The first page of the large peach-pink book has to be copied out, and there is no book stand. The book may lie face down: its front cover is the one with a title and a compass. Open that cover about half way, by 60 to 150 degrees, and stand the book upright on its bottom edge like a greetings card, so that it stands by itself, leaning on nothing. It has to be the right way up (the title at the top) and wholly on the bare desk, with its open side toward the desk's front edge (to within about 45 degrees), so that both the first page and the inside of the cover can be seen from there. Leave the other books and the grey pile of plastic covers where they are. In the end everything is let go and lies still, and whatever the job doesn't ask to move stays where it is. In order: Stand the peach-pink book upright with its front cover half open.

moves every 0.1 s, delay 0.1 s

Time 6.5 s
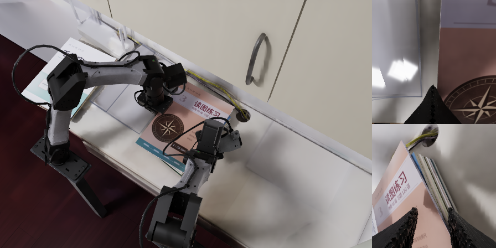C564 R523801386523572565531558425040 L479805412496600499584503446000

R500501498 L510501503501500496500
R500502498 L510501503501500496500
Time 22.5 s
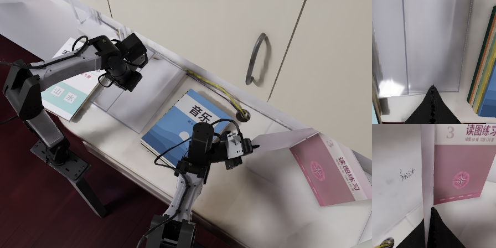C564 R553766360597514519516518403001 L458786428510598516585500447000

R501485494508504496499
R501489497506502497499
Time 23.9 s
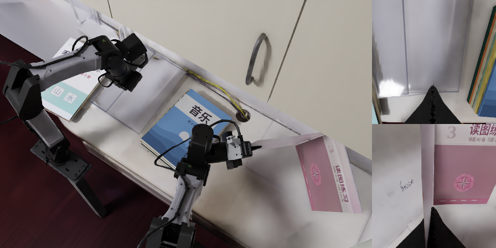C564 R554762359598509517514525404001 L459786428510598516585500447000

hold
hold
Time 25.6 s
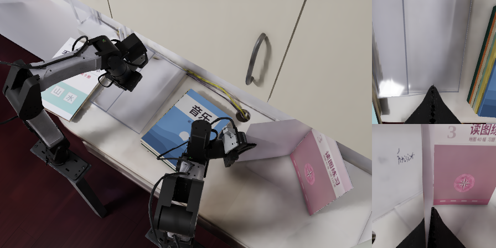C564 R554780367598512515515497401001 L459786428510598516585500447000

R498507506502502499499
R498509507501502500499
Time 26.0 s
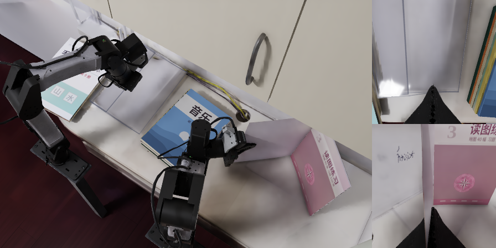C564 R554781368599511513514497401001 L459786428510598516585500447000

R497511507
R497511506
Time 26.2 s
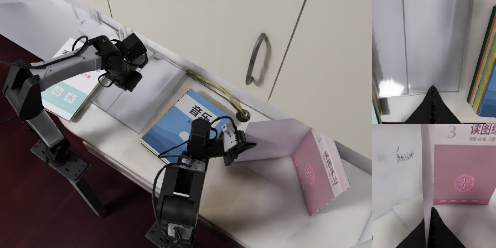C564 R554782368599510512513497401001 L459786428510598516585500447000

R497510505
R497510505
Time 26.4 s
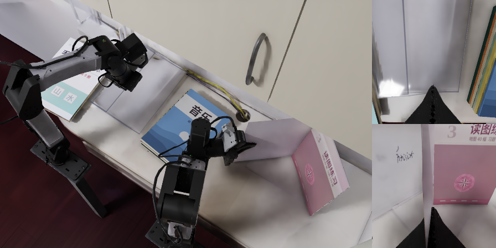C564 R554782369599510512513497401001 L459786428510598516585500447000

R497510505
R497510505
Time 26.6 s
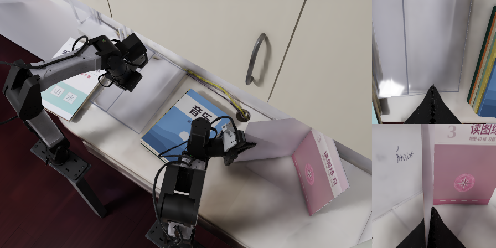C564 R554782369599510512512497401001 L459786428510598516585500447000

R497509505
R498508503
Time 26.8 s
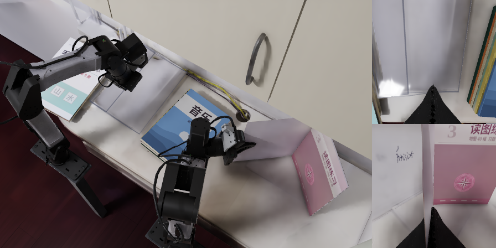C564 R554782369599509511511497401001 L459786428510598516585500447000

R498507502
R499506502
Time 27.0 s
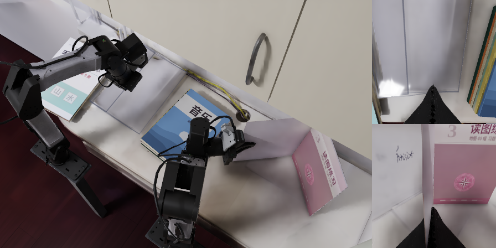C564 R553782369599509511511497401001 L459786428510598516585500447000

R499506502
R499506502
R499505502
R499505501
R499505501
R499505501
R499505501
R499505501
R499505501
R499505501
R499505501
R499505502
R499506503498498502499
R499505504497498501499
R499505504497498501499
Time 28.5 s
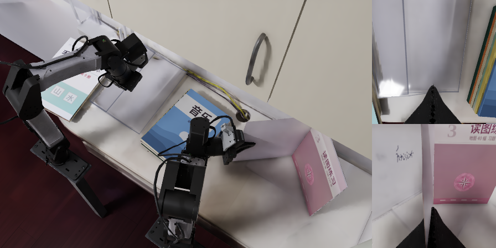C564 R553782369599509510511497401001 L459786428510598516585500447000

R499505504497498501514
R499505504497498502505
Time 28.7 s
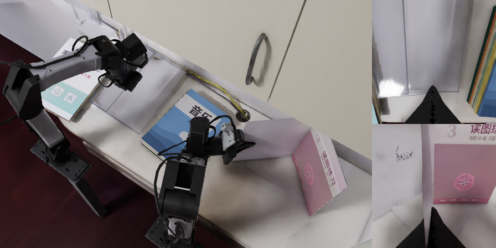C564 R553783370599510511511497401004 L459786428510598516585500447000

R499502502497498501500
R500490498
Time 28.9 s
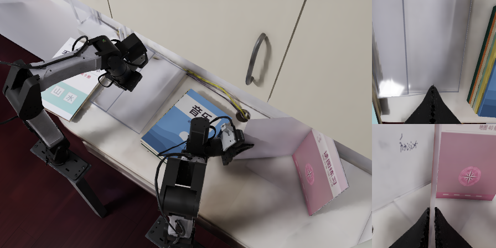C564 R553788371598515514515493401002 L459786428510598516585500447000

R501484498502502496505
R501484498501502496505
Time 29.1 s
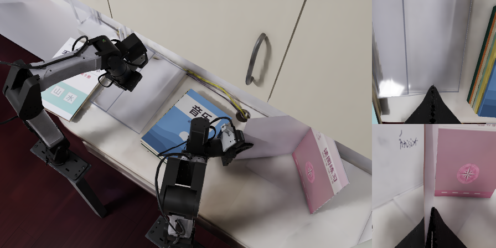C564 R553788371598515514515493401003 L459786428510598516585500447000

R501485499502502496500
R501485499503502497507
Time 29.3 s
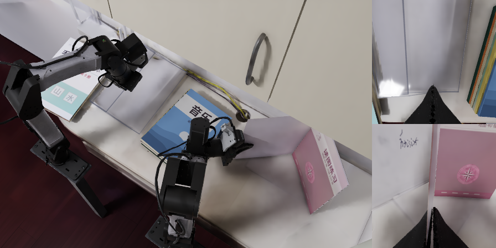C564 R553787371598515514516491402004 L459786428510598516585500447000

R501487498503502497507
R501490498503502498500
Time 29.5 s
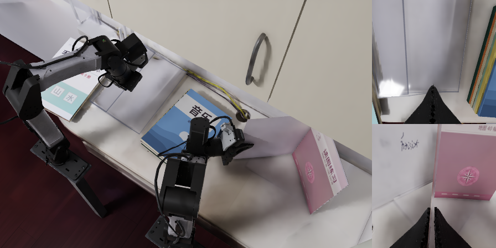C564 R553786371598513514516492402010 L459786428510598516585500447000

R501494498502502498500
R501498499
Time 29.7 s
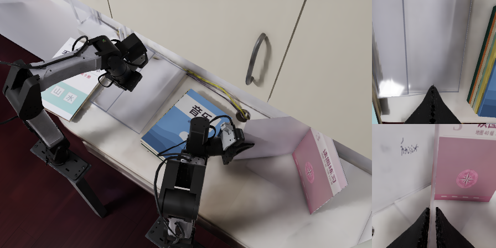C564 R553784371598512514515494401010 L459786428510598516585500447000

hold
R500501500500501500513
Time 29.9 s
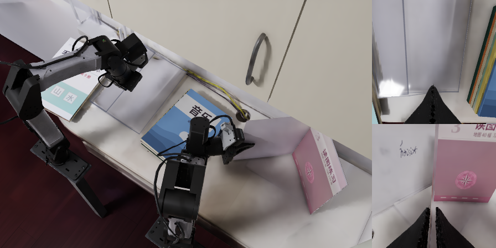C564 R553784371599511513514494401010 L459786428510598516585500447000

R500502500499500500513
R500502501499500501517
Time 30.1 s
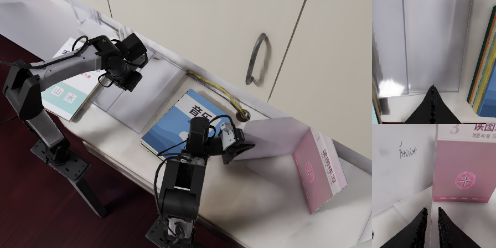C564 R553783370599511513513494401023 L459786428510598516585500447000

R500503501499500501511
R500503501499500501506
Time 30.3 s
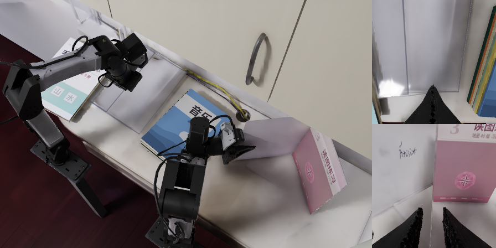C564 R553783370599511513513494401033 L459786428510598516585500447000

R500502501
R500502501
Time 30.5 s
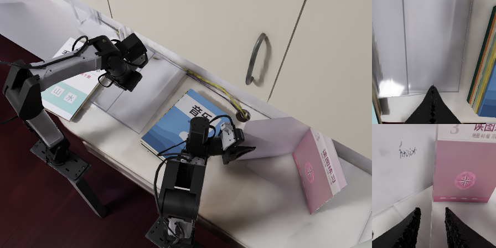C564 R553784370599511513513494401033 L459786428510598516585500447000

R500502501
R485500498
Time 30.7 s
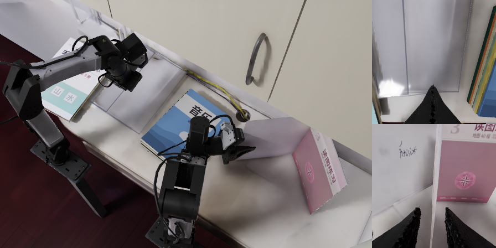C564 R553784370599511513513493401033 L459786428510598516585500447000

R470497496
R469495494
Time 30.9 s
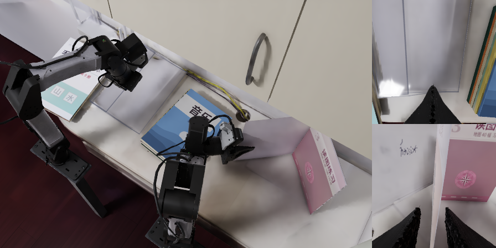C564 R549785371598512515516492402033 L459786428510598516585500447000

R470488490502502499500
R474487486501504499500
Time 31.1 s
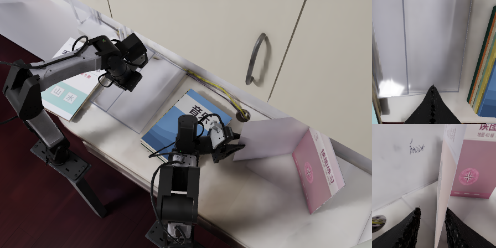C564 R543783372598512516517494402033 L459786428510598516585500447000

R474487485500504499500
R483491485499504499500
